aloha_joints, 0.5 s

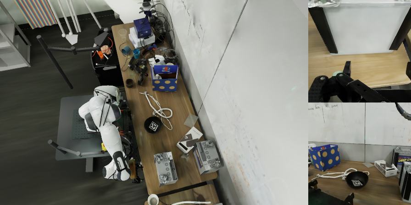R joints -58 29 -11 -129 91 130 30, 316 -457 178, 75 3 -66, 5 -100 1, 84. Camera 378 -762 1980, 3 46 -89, 100 -8 0
[-1.008, 0.498, -0.198, -2.246, 1.582, 2.266, 0.519, 1.00]

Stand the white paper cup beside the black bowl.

[-1.121, 0.722, -0.193, -2.037, 1.761, 2.138, 0.484, 1.00]
